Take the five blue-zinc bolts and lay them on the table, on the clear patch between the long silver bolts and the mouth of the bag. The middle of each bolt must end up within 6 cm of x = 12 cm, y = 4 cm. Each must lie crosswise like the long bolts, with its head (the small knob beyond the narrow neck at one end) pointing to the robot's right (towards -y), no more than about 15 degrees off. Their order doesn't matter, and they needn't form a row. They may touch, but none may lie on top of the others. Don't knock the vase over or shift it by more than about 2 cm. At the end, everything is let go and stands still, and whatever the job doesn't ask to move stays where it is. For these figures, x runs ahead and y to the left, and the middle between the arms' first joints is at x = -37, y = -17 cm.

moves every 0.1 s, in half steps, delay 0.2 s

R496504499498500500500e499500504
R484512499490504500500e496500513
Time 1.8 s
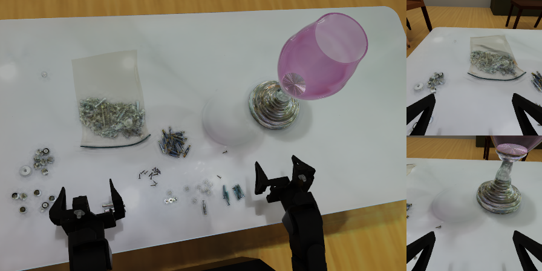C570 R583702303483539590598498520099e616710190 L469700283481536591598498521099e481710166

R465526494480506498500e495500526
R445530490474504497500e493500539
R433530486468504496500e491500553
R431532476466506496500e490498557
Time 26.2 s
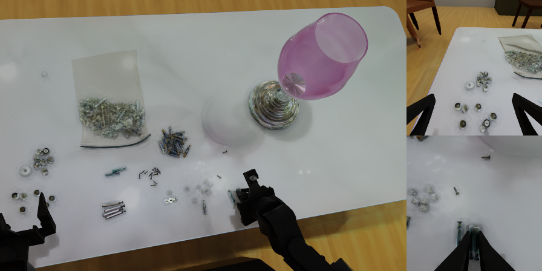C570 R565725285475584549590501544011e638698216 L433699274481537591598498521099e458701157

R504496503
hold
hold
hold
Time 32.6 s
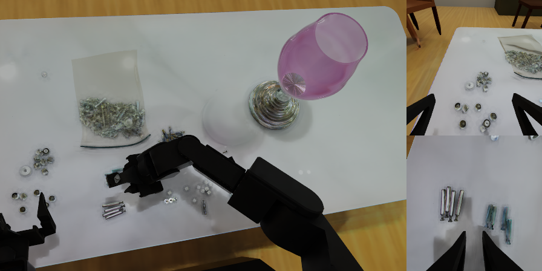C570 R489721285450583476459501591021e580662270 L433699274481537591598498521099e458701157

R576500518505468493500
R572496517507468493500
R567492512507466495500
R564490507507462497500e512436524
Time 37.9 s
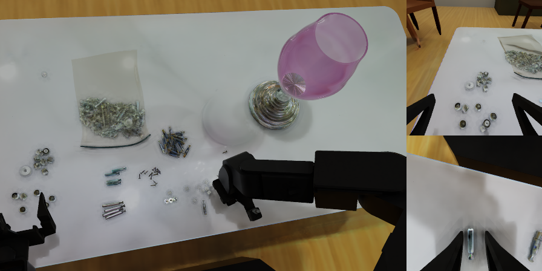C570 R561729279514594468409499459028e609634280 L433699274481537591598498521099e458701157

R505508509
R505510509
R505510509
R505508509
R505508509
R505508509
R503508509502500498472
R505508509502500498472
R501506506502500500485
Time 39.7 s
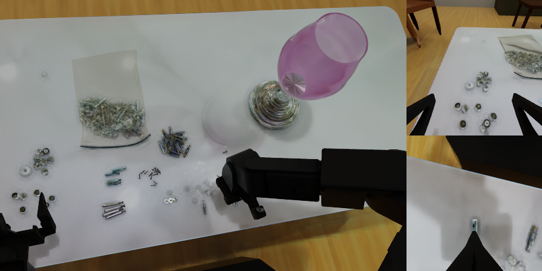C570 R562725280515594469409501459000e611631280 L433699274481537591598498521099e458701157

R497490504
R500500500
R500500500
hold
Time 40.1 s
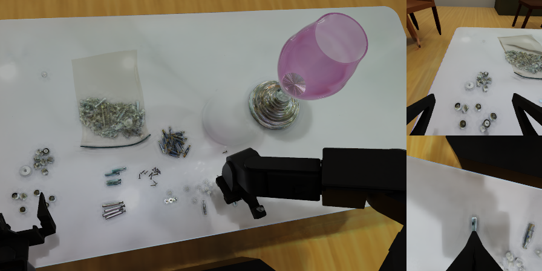C570 R562724280514594469409500459000e611630280 L433699274481537591598498521099e458701157

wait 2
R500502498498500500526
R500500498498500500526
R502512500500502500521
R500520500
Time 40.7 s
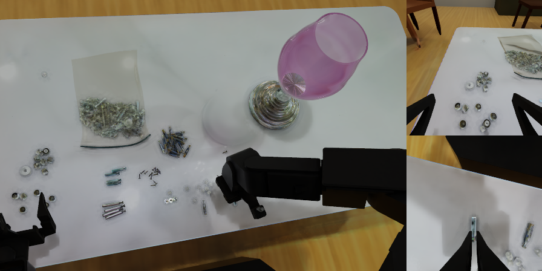C570 R562723280514594469409500459014e611630280 L433699274481537591598498521099e458701157

R502522498
R503526494
R501526494
R501524496
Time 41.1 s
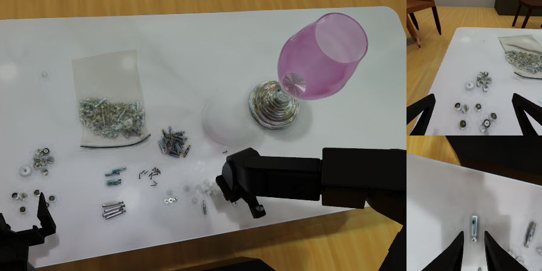C570 R562725280514594469408500460026e611630280 L433699274481537591598498521099e458701157

R499524496e499530496
R499526496e499530496
R495524491
R499514496
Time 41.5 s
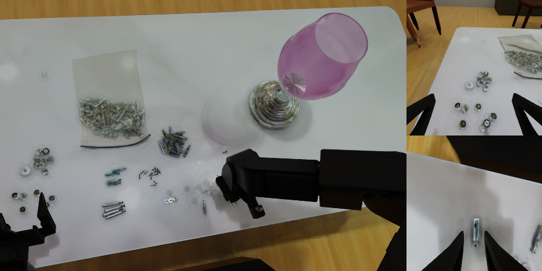C570 R562728280514594469408500460026e611633280 L433699274481537591598498521099e458701157

R498510500
R498508498
R498508498
R501508496
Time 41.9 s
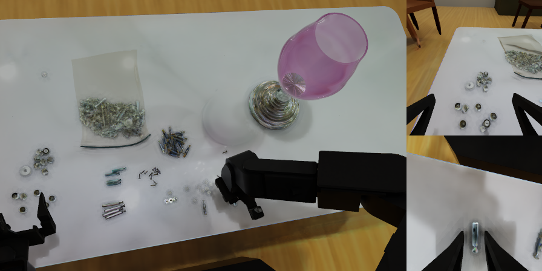C570 R562729280514594468408500461026e611635279 L433699274481537591598498521099e458701157

R500506498
R500506500
R500506500
R500506500500500498474
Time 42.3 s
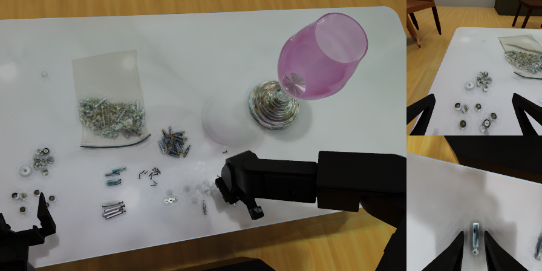C570 R562729280514594468408500461026e611635279 L433699274481537591598498521099e458701157

R500506500500500498474
R498504498500500500487
R499504496
R499504496
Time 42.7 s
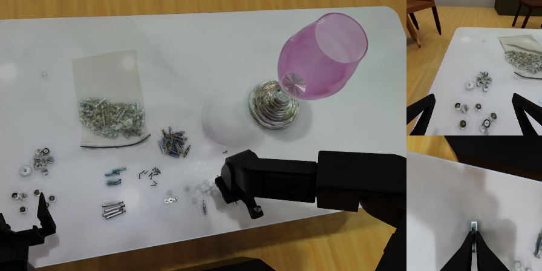C570 R562729280513594468408500461005e611635279 L433699274481537591598498521099e458701157

R499504496
R499504496
R499504496
R499502496
R499504496
R499504496
R499504496
R499502496
R499502496
R499474496
R499444496
R496446497
R496460511
R502478511
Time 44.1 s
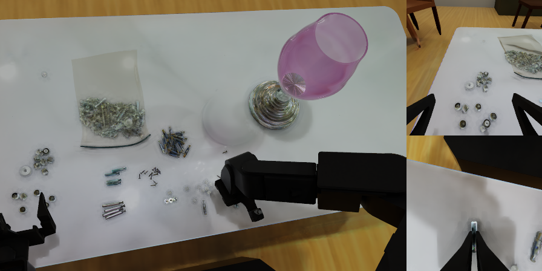C570 R562727278515593468408501460005e611634279 L433699274481537591598498521099e458701157

R507484507
R505484507
R505484507
R503486509
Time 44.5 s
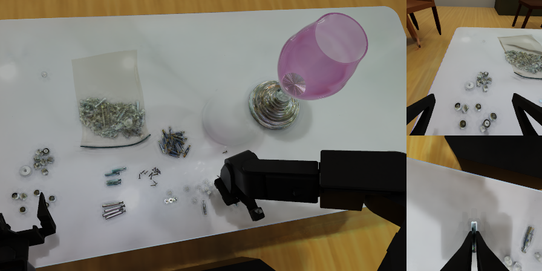C570 R561725279514594468409500459005e611632280 L433699274481537591598498521099e458701157

R501490506
R500496500
hold
hold
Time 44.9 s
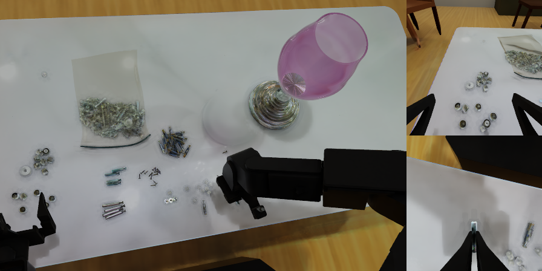C570 R562723280514594469408500460005e612631280 L433699274481537591598498521099e458701157

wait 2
R476492500500516500496
R450486497500532498496
R428490495500536502496
R418502483495536503496
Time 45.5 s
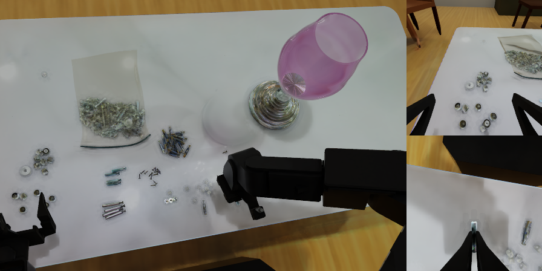C570 R561721280512594467405502469005e612631280 L433699274481537591598498521099e458701157

R423512476494536501496
R426514481496538501496
R422510482497538504496
R422510480495538503496
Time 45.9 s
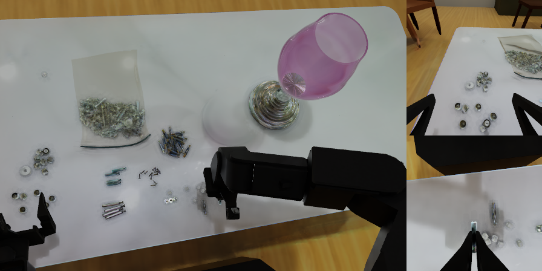C570 R548719279503594466400502496005e606638279 L433699274481537591598498521099e458701157

R423512478493538503496e459576480
R418512481493540505496e456556484
R421512490495540503496
R430512504498542500496
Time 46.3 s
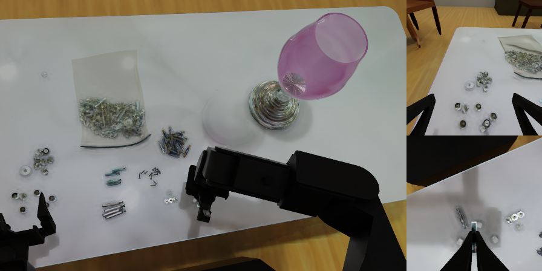C570 R534718277492594466403501524005e601649277 L433699274481537591598498521099e458701157

R434516505494544499496
R435522499492544499496e462530487
R432524494492542499496
R443526502499536492496
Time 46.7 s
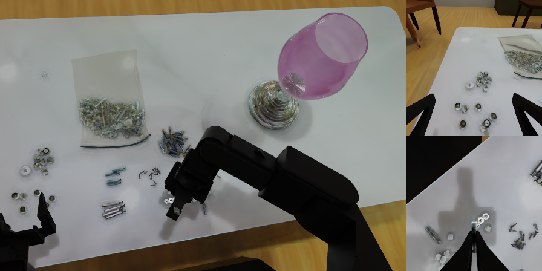C570 R520717278479593469414498551005e594655275 L433699274481537591598498521099e458701157

R433512508498538498496
R430506508498536498496e458498497
R428506503498536500496e456504494
R430510506500534498496
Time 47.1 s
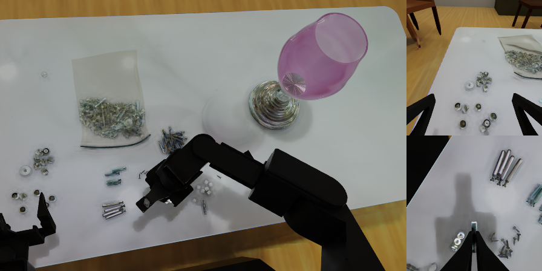C570 R507719279471592474433499575005e589657274 L433699274481537591598498521099e458701157

R428508503498536500496
R427512499496538499496
R426518491493536503496
R434526484494532501496
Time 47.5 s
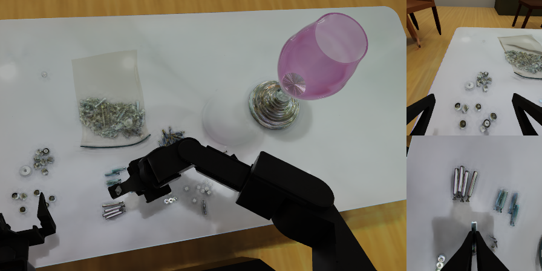C570 R496719284466593485453498588005e583657273 L433699274481537591598498521099e458701157

R456526484496520499496
R466528484496512499496
R473534491498510498496
R472538487496508497496
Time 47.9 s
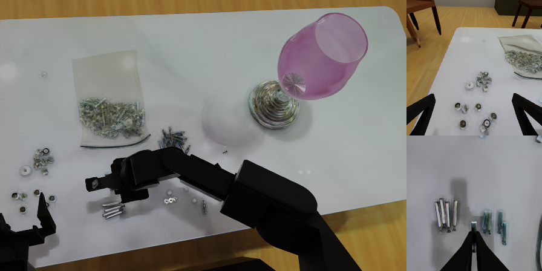C570 R483719284461592491475498597005e575660270 L433699274481537591598498521099e458701157

R475534481496504499496
R480532484498504498496
R488528486
R493528482
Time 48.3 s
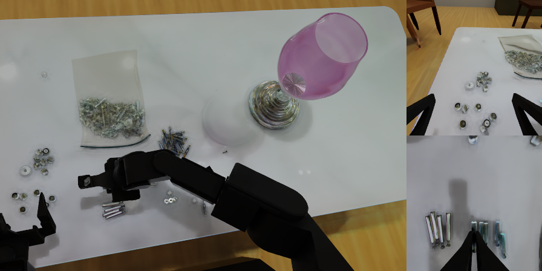C570 R479722285459591493481499598005e570661268 L433699274481537591598498521099e458701157

R493530481
R495536481e485502493
R495538481e483500493
R497526483
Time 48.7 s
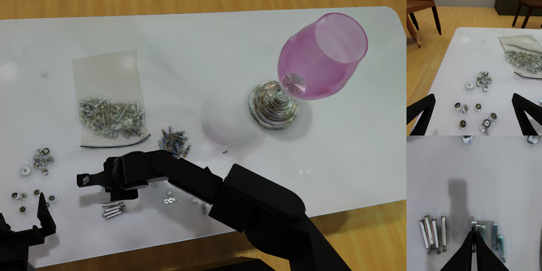C570 R478724286459591494483498598005e569661268 L433699274481537591598498521099e458701157

R495512485
R493508484
R493508484
R493508484
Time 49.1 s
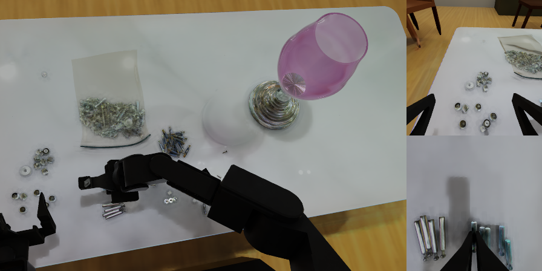C570 R478728285460592494482499598005e568661267 L433699274481537591598498521099e458701157

R493508484
R494506487
R497506491
R501508494
R501508496
R501506496
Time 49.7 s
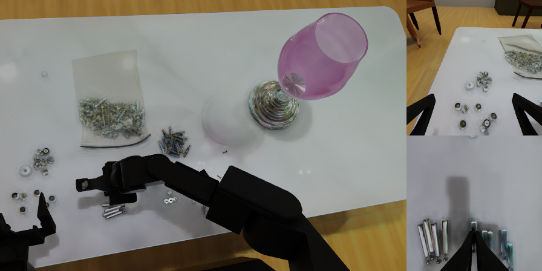C570 R477728284460592494481499598005e567661267 L433699274481537591598498521099e458701157

hold
hold
hold
R500500500500500500514
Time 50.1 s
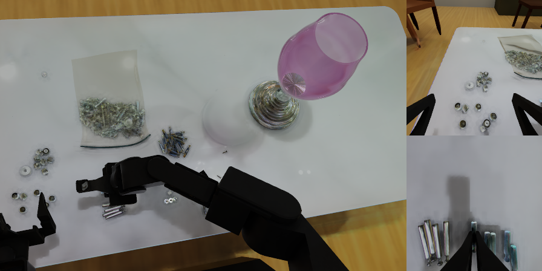C570 R477728284461592493482499598005e567661267 L433699274481537591598498521099e458701157

R500500500500500500509
R512462500500500500507
R527426499
R541422495499498508500
R562446507501500506500
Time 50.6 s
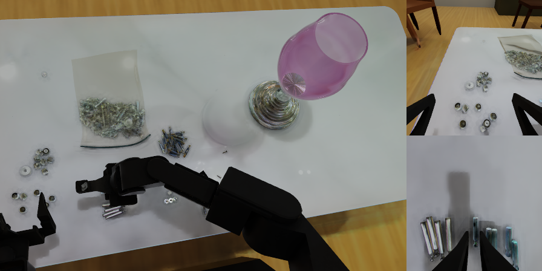C570 R479726282464593493482500598014e569661267 L433699274481537591598498521099e458701157

R566466508
R539480499
R528486493
R529486495
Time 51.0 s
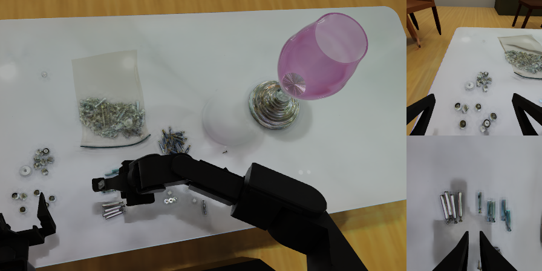C570 R489717283462592493482500598014e582662270 L433699274481537591598498521099e458701157

R536486500
R537492507
R528492503
R520492500
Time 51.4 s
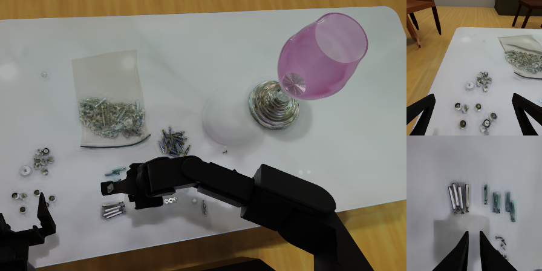C570 R493715281461592493481500598014e588664270 L433699274481537591598498521099e458701157

R520490502
R524492504
R524492504
R520494504
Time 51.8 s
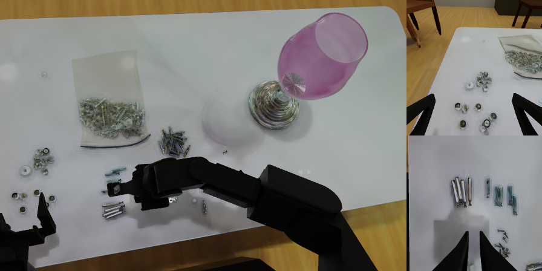C570 R496714280461592493481500598014e591664271 L433699274481537591598498521099e458701157

R513496504
R509496506
R509496506
R509496506
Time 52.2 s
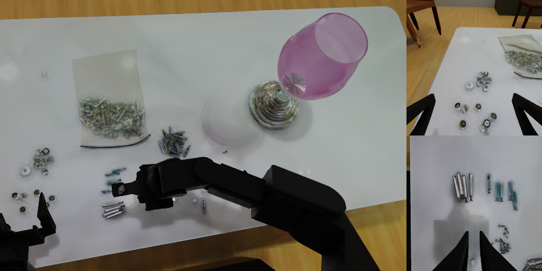C570 R498714280461592493481500598014e593664271 L433699274481537591598498521099e458701157

R509498506
R507500505
hold
hold
hold
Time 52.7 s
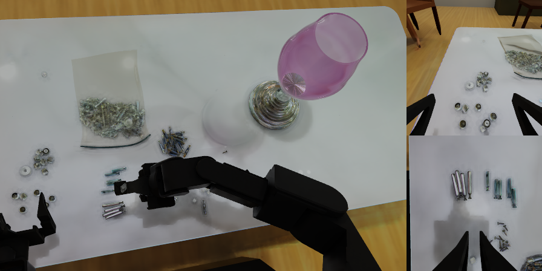C570 R499714281461592493481500598014e594664271 L433699274481537591598498521099e458701157

hold
hold
hold
hold
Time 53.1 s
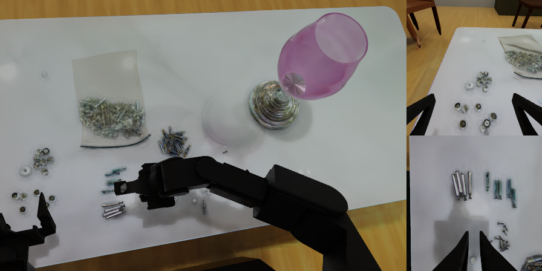C570 R499714281461592493481500598014e594664271 L433699274481537591598498521099e458701157

hold
hold
hold
hold
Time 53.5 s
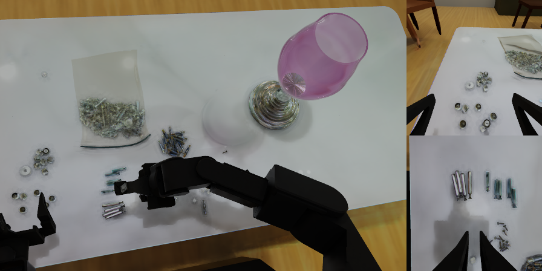C570 R499714281461592493481500598014e594664271 L433699274481537591598498521099e458701157

hold
hold
hold
hold
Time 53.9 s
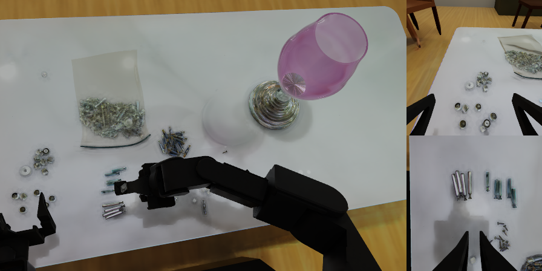C570 R499714281461592493481500598014e594664271 L433699274481537591598498521099e458701157

done
